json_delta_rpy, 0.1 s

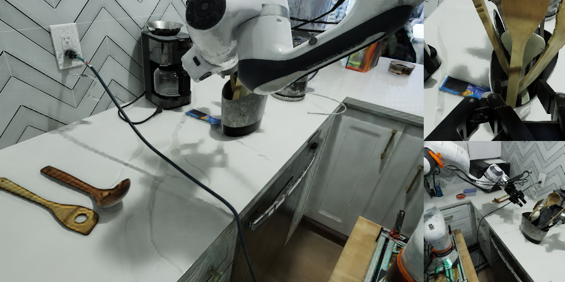R 563 -98 212, 31 -76 -57, -93 -35 -3, 46. Camera 142 535 471, 51 -68 -53, -77 -63 6

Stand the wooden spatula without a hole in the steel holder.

{"arm": {"position": {"x": -0.4, "y": -0.1, "z": -0.5}}}
